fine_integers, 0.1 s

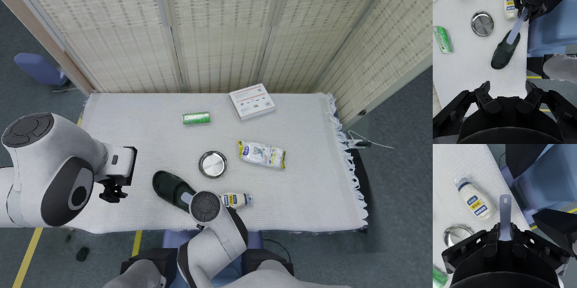R 244 -6 106, 1 -1 -100, -87 50 -1, 24. L 328 246 305, -3 -3 -100, -100 1 3, 85. Camera 207 -24 887, 39 -1 -92, 0 -100 1
24414,-626,10556,-15691,27193,-166,2445,32788,24598,30454,21877,-22013,34,8494

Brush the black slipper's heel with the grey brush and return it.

24413,-262,7119,-15686,27194,29,3,32786,24599,30452,21877,-22012,33,8493
